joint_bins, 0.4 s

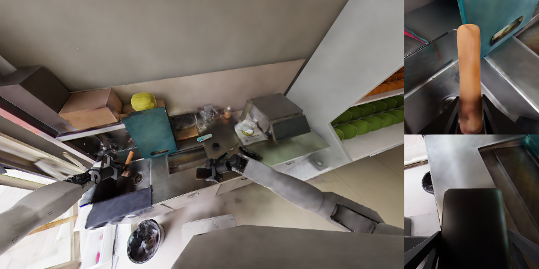R joints -11 -44 47 111 -12 -32 39, 399 -13 88, 10 72 -69, 99 -16 -2, 79. L joints 22 83 -60 -93 67 4 17, 516 481 107, 61 -40 -68, -53 -85 3, 28. Torso joints -214. Base. Head -8 52. Camera 167 52 778, 60 -9 -79, -15 -99 0

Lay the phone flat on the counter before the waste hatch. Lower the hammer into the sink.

86 159 168 93 157 145 167 110 131 114 131 160 142 147 108 0 128 128 128 128 128 128
